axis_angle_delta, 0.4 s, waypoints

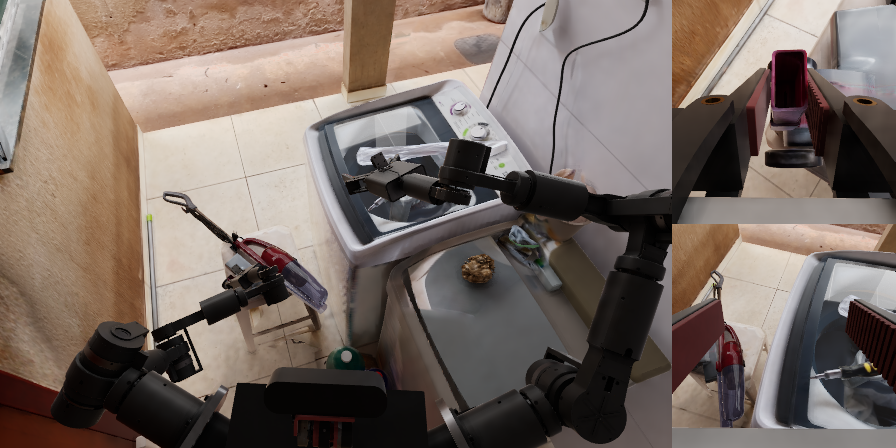R 539 -43 277, 69 43 -59, 56 -82 6, 82. L 507 403 -321, 28 54 -80, 78 -61 -14, 22. Camera -136 -19 1014, 57 3 -82, 5 -100 0

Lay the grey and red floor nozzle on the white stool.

right position: 0.0 0.1 -0.3; rotation: -0.54 0.83 -0.11 0.5; gripper: 8.3
left position: 0.3 -1.1 -1.6; rotation: 0.64 0.76 0.15 0.3; gripper: 0.0
